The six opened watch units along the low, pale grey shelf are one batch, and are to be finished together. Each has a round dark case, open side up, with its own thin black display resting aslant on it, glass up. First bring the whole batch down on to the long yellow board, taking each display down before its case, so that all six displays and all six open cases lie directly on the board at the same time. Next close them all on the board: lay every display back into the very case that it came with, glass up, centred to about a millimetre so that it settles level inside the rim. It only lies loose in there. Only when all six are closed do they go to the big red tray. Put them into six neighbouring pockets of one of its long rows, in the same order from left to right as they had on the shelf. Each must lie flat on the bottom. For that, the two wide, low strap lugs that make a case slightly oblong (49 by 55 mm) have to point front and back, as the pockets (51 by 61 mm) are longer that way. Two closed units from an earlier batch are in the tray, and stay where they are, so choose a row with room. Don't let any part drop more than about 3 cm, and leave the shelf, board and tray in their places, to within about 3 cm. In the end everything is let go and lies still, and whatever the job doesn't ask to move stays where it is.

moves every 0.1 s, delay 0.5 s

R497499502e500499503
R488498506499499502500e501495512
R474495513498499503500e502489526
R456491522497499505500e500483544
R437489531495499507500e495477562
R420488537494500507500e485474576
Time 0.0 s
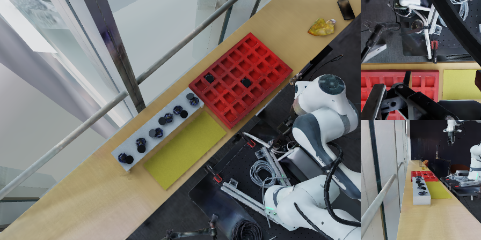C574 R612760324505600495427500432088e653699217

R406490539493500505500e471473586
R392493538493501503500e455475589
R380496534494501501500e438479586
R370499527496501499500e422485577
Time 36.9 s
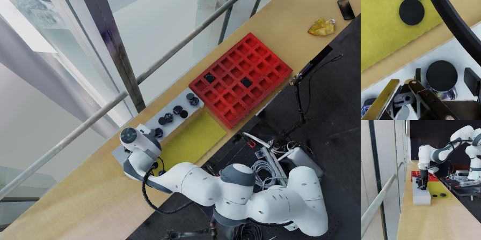C574 R454848311501600500402501479054e551740254

hold
hold
hold
hold
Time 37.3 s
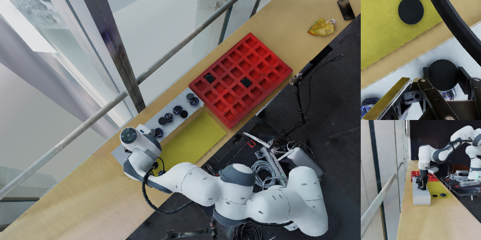C574 R454848311500600500402500478044e551740254

R502487500
R503475500
R513467497
R524461495500499500490
R540466490500498499490
R550473487500497498490
R558484485500497498490
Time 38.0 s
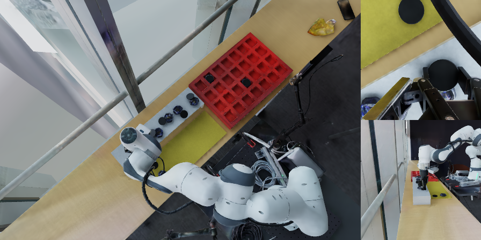C574 R454848311500600500402500478044e551739253

R563491484500497498490
R562494484500497498490
R560500485500497498490
R557504485500497499490
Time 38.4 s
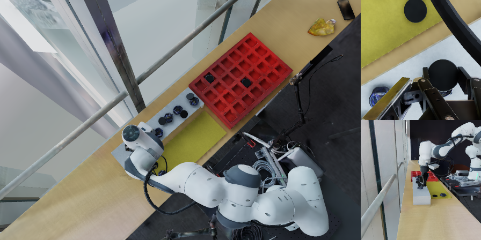C574 R458840311498600500403498477044e555732251

R545515488500497499490
R534524491500497499490
R521530494
R510532495500498500490
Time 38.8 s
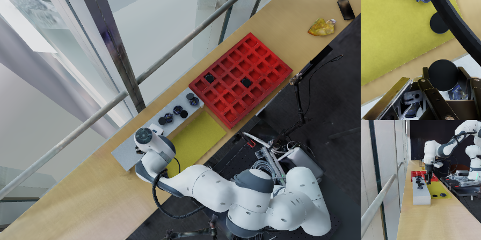C574 R472840308499600500403499474044e560722247

R503530498
R500527501500498500490
R498522502
R497518503
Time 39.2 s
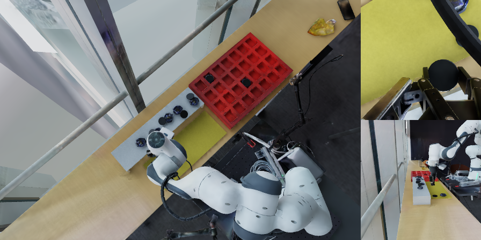C574 R483847305501600500404501472044e563718246

R495514503
R494511503
R493509503
R493509503
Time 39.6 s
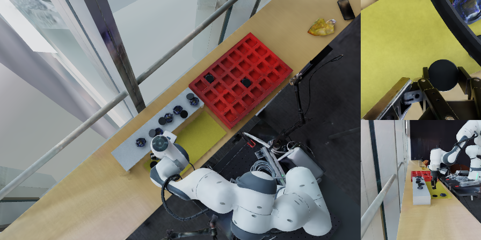C574 R485856304501600500405501470044e561721246

R493509503
R493509502
R493506502
R493503502
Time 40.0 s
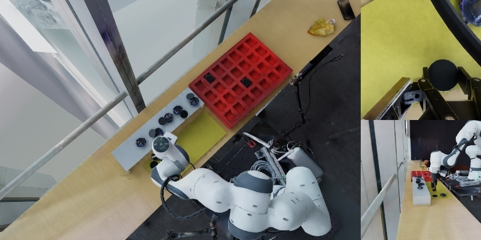C574 R486860304501600500405501469044e559723246

R493501503
R493500503
R494500502
R496500501
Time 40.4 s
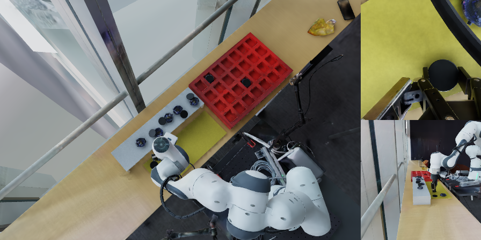C574 R486863304501600500405501469044e558725246

hold
hold
hold
hold
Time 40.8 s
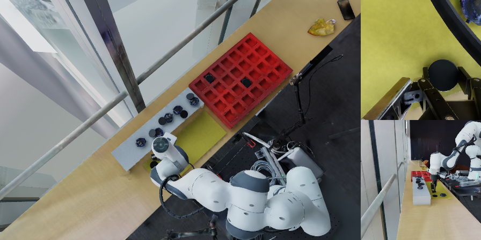C574 R484863305500600500405500469044e558725247

hold
hold
hold
hold
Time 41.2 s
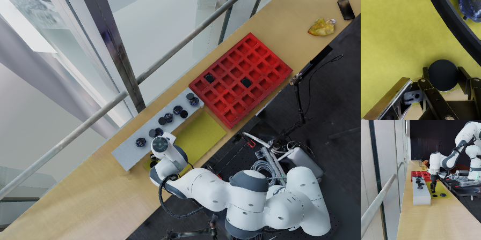C574 R484863305500600500405500469044e558726247

hold
R501499500500500500523
R501499500500500500523
R501499500500500500523
R501499500500500500516
R501493500500500500509
R501488500
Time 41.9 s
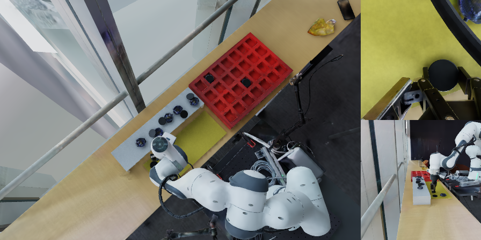C574 R484863304501600500405500469044e558726247

R501478500500495500500
R501469500500489500500
R503465499501481500500
R504464498501476500500
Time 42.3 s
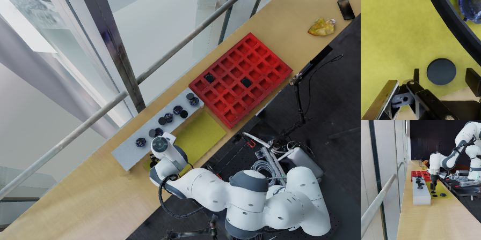C574 R484863304501600500405500469067e558726247

R507466497501473499500
R510468497501472499500
R511469497501472499500
R511469498500472499500
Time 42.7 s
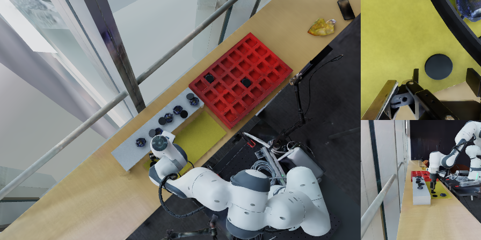C574 R482858305500600499408499462069e559723247

R508470499500472499500
R505470501500471499500
R499474503501471499500
R493478504501471499500
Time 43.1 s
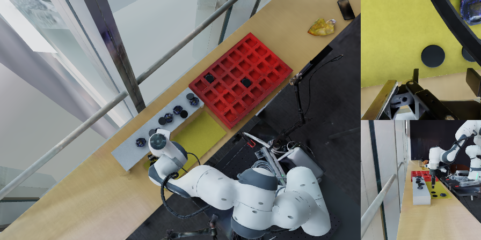C574 R481849305499600500421499439069e563718248

R486484506500471499500
R482488508500471499500
R479492511501471499500
R477496513502471499500
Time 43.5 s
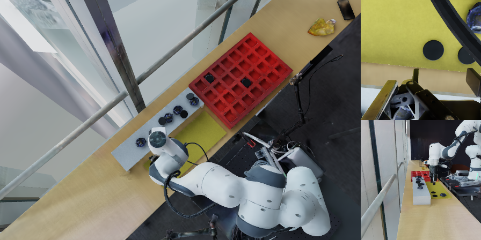C574 R481841306499600500441499419069e566714250

R476500514502471499500
R474504515503471499500
R474506516503472499500
R473506516503472499500
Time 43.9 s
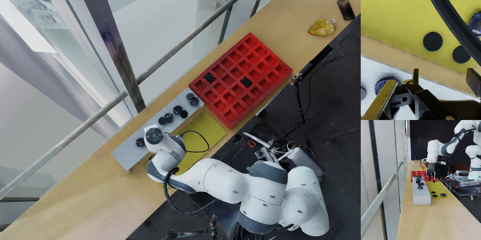C574 R477837307499600498466498406069e567714253

R473507516503471498500
R472507516503471498500
R472508516503471499500
R471509516503471499500
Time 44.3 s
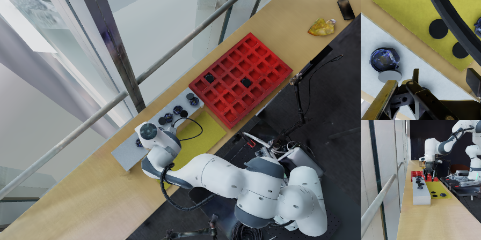C574 R471835310499600498494498400069e565717257

R472511515503473499500
R474513514502476499500
R478513512502480499500
R483515510503487499500
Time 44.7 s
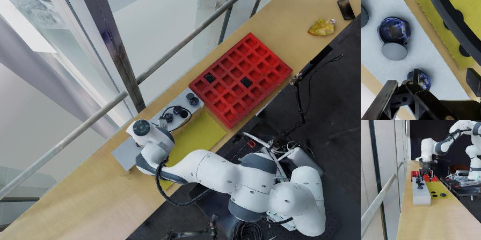C574 R464835314499600498522498402069e561722261

R488515508503493499500
R491515505503496499500
R493515504503497499500
R493514504502498499500
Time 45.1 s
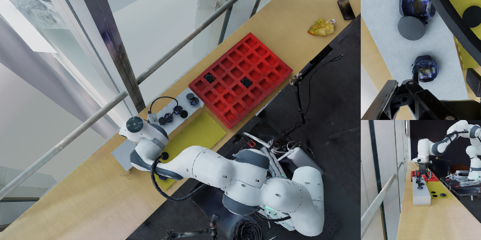C574 R458837317499600497545498411069e558728265

R494514504502498499500
R494512504
R495509503
R496506502
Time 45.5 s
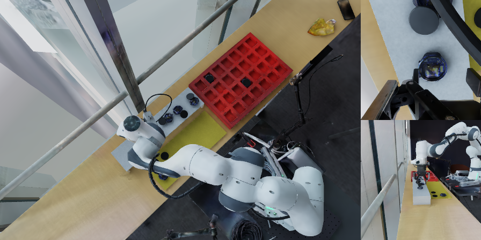C574 R455841318499600498549498413069e556733267

R496504502
R497504502
R498504502
R499503502
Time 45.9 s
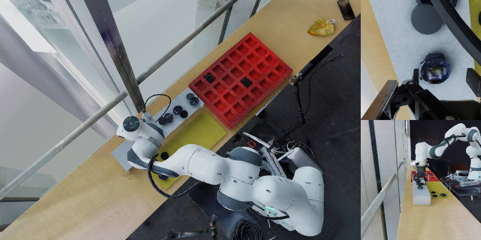C574 R455843319500600498550498413069e555735268

R499502501
hold
hold
hold
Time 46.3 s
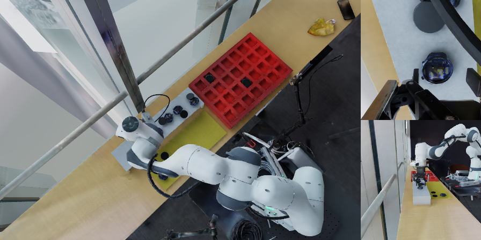C574 R454844319500600499551499414069e554736268

hold
hold
R500503502500504500500
R498507504500507500500
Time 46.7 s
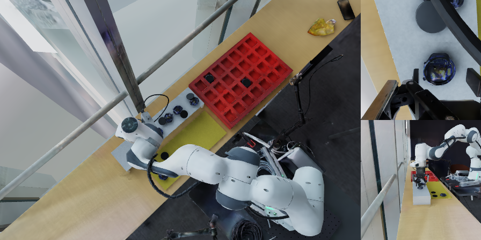C574 R454844319500600500552500414069e554737268

R498510504500506500500
R497511503500504500500
R497509501
R497507500
R497504499
R498502499
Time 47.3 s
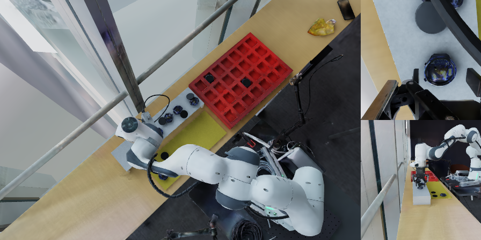C574 R454845320501600500548500412069e554738268

R498501499
R498501499
R498501499
R498501499
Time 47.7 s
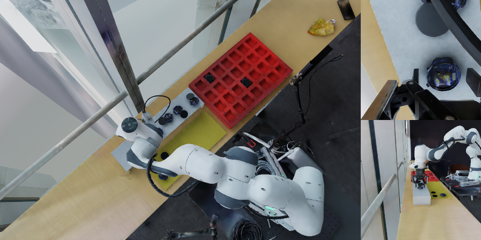C574 R454848320501600500547499412069e553739269

R498501499500501501460
R498501499500501501460
R498501499500501501460
R498501499500500501460
R498501499500500501460
R498501500500500501460
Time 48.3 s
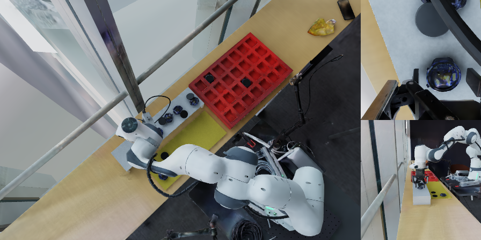C574 R454848320501600500547499412065e553739269

R499501500500500501460
hold
hold
hold
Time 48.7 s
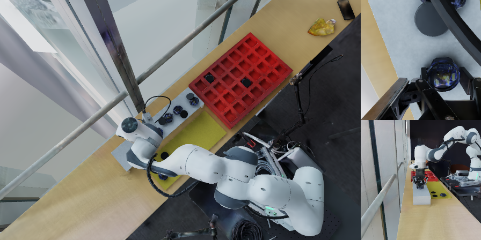C574 R453848320501600500546499411049e553740269

hold
R502488499
R502475499500501500490
R511468493500510500490
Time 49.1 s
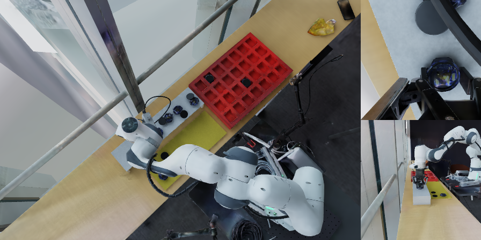C574 R453848320500600500546500411049e553739268

R520461488500518499490
R533465480500524499490
R543472474499527498490
R550481471499529498490
R554487470498530498490
R555492470498530499490
R554494470498530499490
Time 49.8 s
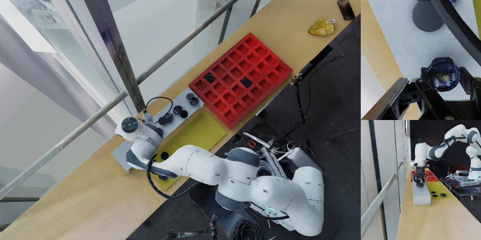C574 R453842319499600501534501406049e555734266

R553498470499530500490
R552500469499529500490
R550505470498529500490
R549508470498529500490
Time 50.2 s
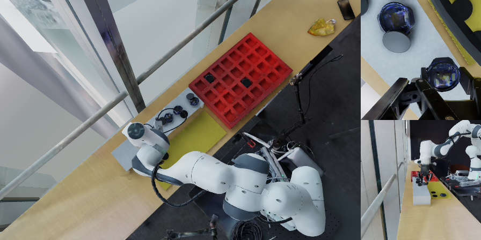C574 R463840312500600501506501400049e559724259

R546511473498529500490
R543514474498529500490
R540517475498529500490
R537519477498529499490
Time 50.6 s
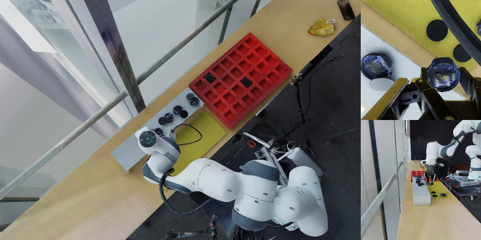C574 R475842305500600502477502403049e564717253

R528511482499521499490
R523510485499517500490
R518510487499515500490
R517511488499514500490
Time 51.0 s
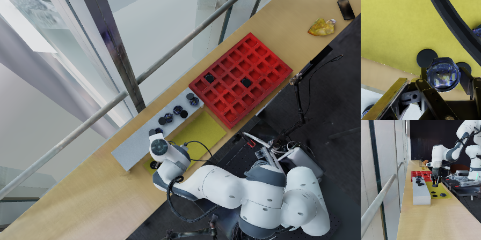C574 R485849299500600501450501414049e567714249

R514509490499511499490
R510510492499507499490
R507510493499504499490
R505510494
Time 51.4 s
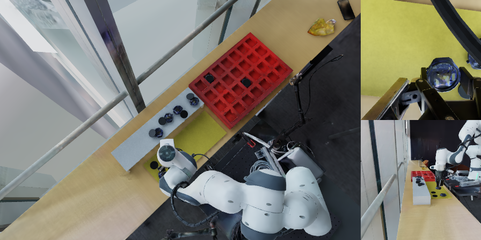C574 R492855295500600501433501425049e567714246

R503510494
R503510494
R502510494
R502509495
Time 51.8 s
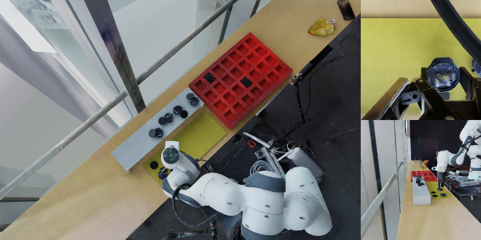C574 R495858293500600501427501432049e567714245

R501506496
R501503496
R500501496
R499500496
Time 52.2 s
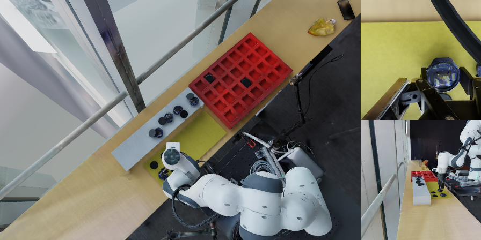C574 R496861293500600501426501432049e565716244

R499499496
R500499496
R499499497
R499498497
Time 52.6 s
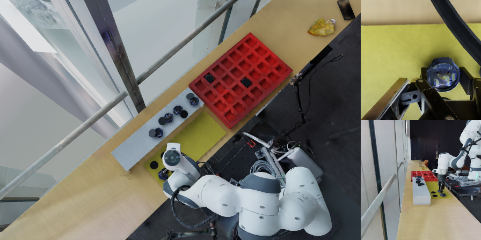C574 R496863293500600502426502433049e565717244

R499497498
R500497498
R500497499
R501498498
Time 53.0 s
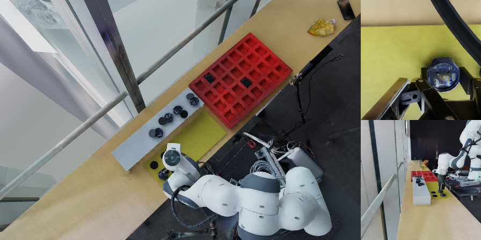C574 R496864292501600501426501433049e564717244

R502498499
R502498499499499500518
R502498499499499500518
R502498499499499500518
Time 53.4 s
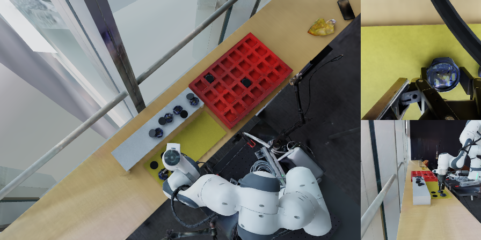C574 R496864292500600501426501433049e564717245

R503498499500499500511
R501487502500498500500
R499476505500497499500
R494466513501489499500
R489459521501482500500
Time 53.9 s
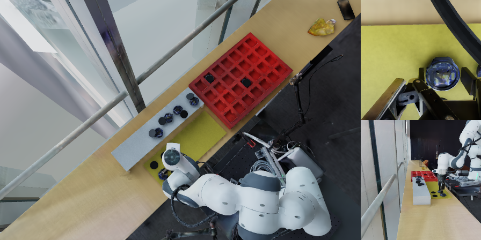C574 R495863292500600500426500433063e565716245

R484459526501477500500
R482461529501475500500
R480465532501474499500
R478469534501473499500
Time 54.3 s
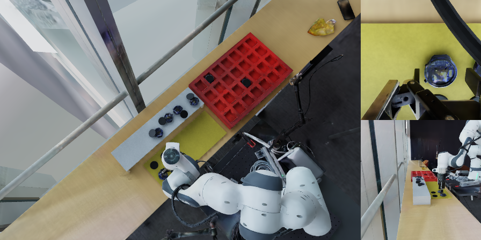C574 R495859293500600499429500430066e567714246

R475474536501472499500
R473479537502472499500
R470486538502472499500
R468492539502472499500
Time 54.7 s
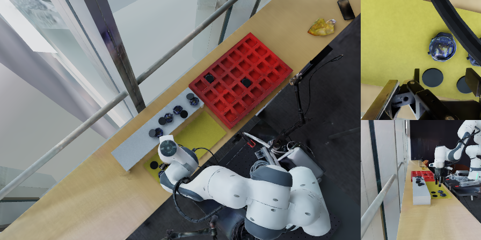C574 R490846300499600499448499414066e570710250

R466501541502472499500
R465508542502474499500
R471514532503481498500
R473517528503483498500
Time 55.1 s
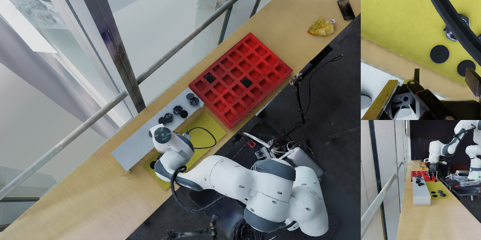C574 R485836310499600498474498403066e571710256

R474519523503485498500
R475518521502486498500
R477517520502488498500
R482515515502491498500
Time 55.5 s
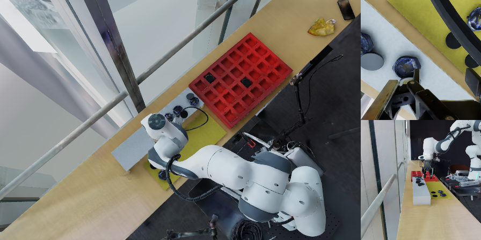C574 R478833321498600498499498400066e568714262

R485517511502495498500
R487519508502497498500
R488521506502498499500
R489522506
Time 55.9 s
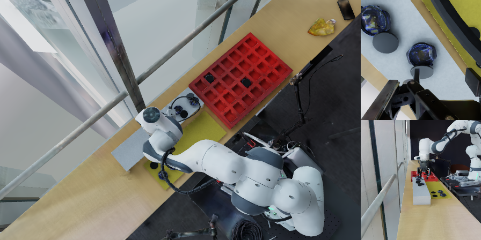C574 R473834327499600498513498401066e565719266

R489522506
R488521506
R488519505
R489517503
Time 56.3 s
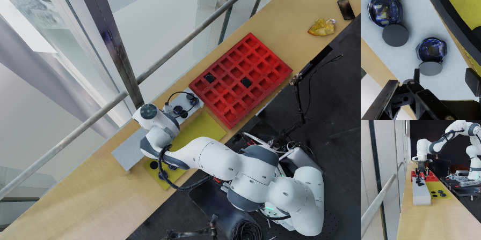C574 R471836330499600498517499401066e563722268

R490515502
R491514501
R491513501
R491513501
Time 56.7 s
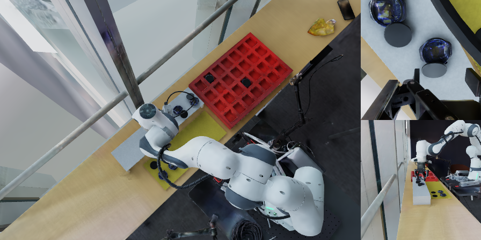C574 R471838331500600499517499401066e561724269

R492512501
R494509501
R496505501
R497501501
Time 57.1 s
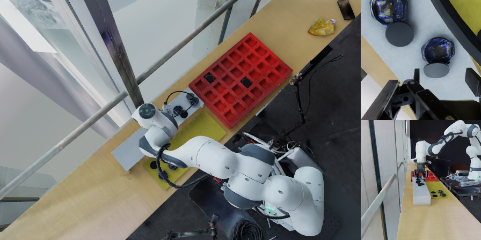C574 R470839332500600499517499402066e560726269

R498498500
R500497499
R501497499
R502498499
